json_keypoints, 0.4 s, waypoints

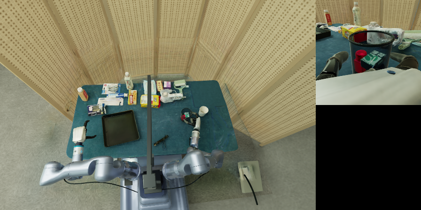R 432 -304 89, 70 71 -11, 71 -70 0, 81, tips 1 79 140, -6 149 146, -16 79 90, -33 76 77, -52 81 74. L 300 440 214, 63 -48 -61, 78 37 51, 103, tips 3 53 158, 8 145 159, 23 70 97, 37 78 83, 50 83 70. Camera -106 -13 1333, 47 -3 -88, -3 -100 2
{"right": {"points": [347.6, -388.7, 102.7, 395.8, -268.6, 89.3, 467.3, -339.5, 89.1], "thumb": [0.8, 79.3, 140.4], "index": [-6.2, 148.9, 146.4], "middle": [-16.2, 78.9, 90.2], "ring": [-32.7, 76.3, 77.2], "little": [-52.4, 81.3, 73.5]}, "left": {"points": [224.1, 496.8, 287.2, 347.5, 462.6, 245.0, 252.0, 416.5, 182.6], "thumb": [3.4, 53.0, 157.5], "index": [8.2, 145.2, 159.4], "middle": [22.7, 69.7, 96.6], "ring": [36.6, 78.4, 83.3], "little": [49.9, 82.7, 69.9]}}

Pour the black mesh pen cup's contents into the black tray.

{"right": {"points": [347.5, -390.9, 117.7, 413.0, -287.6, 105.0, 451.3, -326.1, 105.0], "thumb": [0.8, 79.0, 140.7], "index": [-6.2, 148.5, 146.5]}}
